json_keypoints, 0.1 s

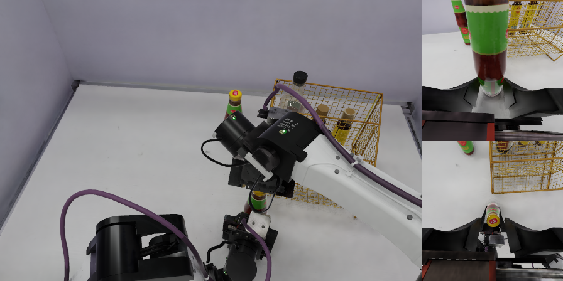R 270 -64 197, 56 -9 -83, -15 -99 1, 59. L 264 -64 44, 97 -24 -5, -24 -97 -1, 53. Camera -107 -1 777, 64 7 -77, 10 -100 0
{"right": {"points": [203.4, -53.0, 296.0, 276.0, -24.7, 196.6, 264.5, -102.6, 197.2]}, "left": {"points": [147.1, -35.3, 50.3, 254.9, -99.3, 43.9, 272.3, -28.0, 44.8]}}

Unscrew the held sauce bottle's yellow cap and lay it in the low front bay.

{"right": {"points": [203.3, -53.0, 295.8, 275.6, -26.2, 196.3, 264.6, -101.2, 197.0]}, "left": {"points": [147.1, -35.3, 50.3, 259.7, -79.6, 44.2, 267.5, -47.3, 44.6]}}
